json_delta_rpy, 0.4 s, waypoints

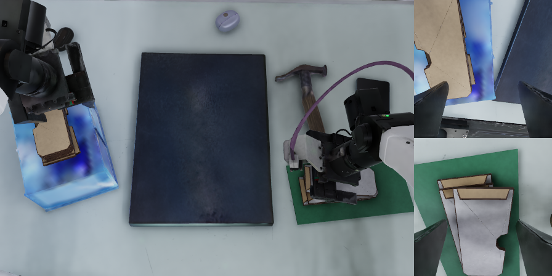R 268 -240 35, 0 39 -92, 100 -1 -1, 83. L 337 261 207, 38 1 -93, 28 -95 11, 84. Camera -4 2 880, 39 1 -92, 2 -100 0

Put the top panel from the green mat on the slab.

{"right": {"position": {"x": 1.7, "y": 0.1, "z": -0.5}, "rotation": {"roll": 0.1, "pitch": -0.3, "yaw": 0.0}, "grip": 0.99}, "left": {"position": {"x": 46.4, "y": -101.1, "z": -8.6}, "rotation": {"roll": -15.9, "pitch": -3.9, "yaw": -7.0}}}
